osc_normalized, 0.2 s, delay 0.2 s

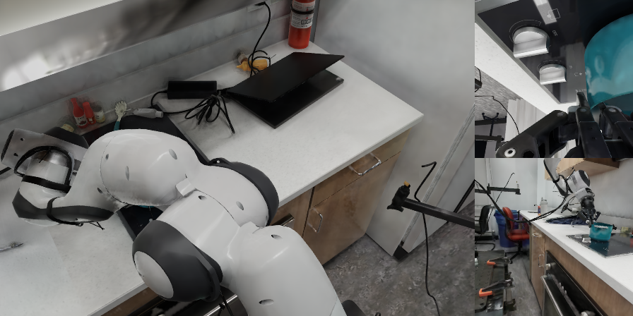R 633 10 272, -22 -67 -71, 95 -32 1, 10. Camera 5 185 1077, 55 -39 -74, -57 -82 0

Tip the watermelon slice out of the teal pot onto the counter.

[0.005, 0.046, 0.134, 0.143, 0.033, -0.041, 0.99]
